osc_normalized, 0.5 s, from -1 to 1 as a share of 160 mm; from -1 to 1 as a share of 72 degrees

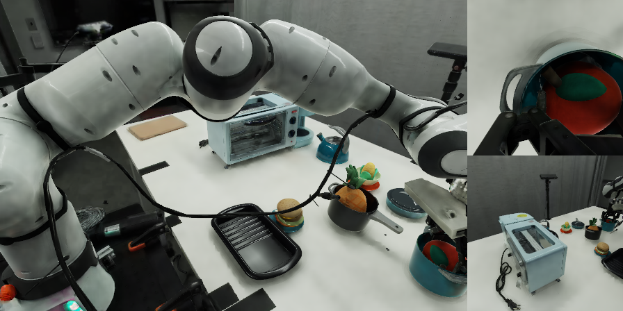R 675 -361 61, 0 1 -100, 52 85 1, 67. Camera 101 -452 554, 45 74 -50, 84 -54 -4

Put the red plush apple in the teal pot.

[-0.015, 0.005, 0.014, 0.001, 0.005, 0.001, -0.95]
